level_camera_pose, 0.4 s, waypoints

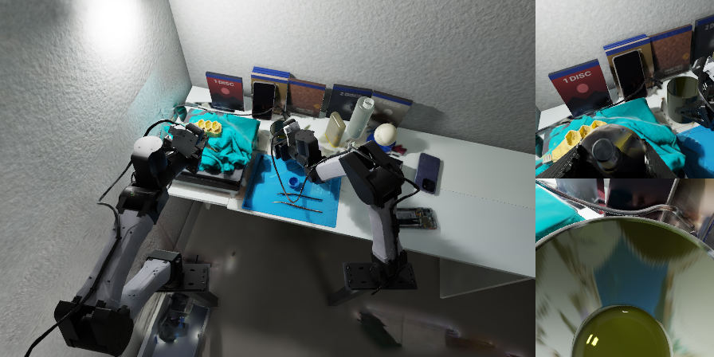R 51 891 638, -46 39 80, 86 0 50, 79. L -178 656 469, 43 28 86, 84 22 -50, 31. Camera 946, 0 88 47, 100 0 0
R513723410454539580586500550079 L455664367543528586584522450031

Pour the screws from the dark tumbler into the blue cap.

R513723409453539579586501551094 L455664367543528586584522450028
